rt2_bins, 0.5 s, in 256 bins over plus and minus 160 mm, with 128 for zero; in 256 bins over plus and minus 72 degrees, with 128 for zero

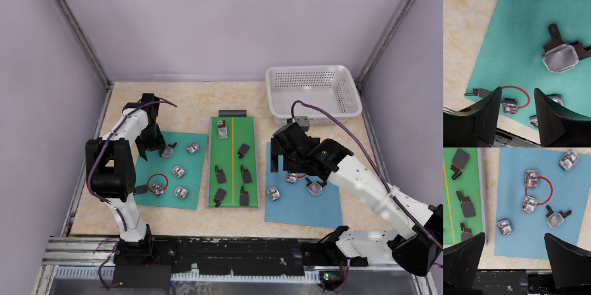R 238 -162 184, 59 -1 -80, 0 -100 1, 87. L 339 315 63, 9 21 -97, 41 -90 -15, 45. Camera -157 25 954, 51 3 -86, 1 -100 -3

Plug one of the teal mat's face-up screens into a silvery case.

0 128 128 128 128 128 128 0 165 107 119 116 136 56 121
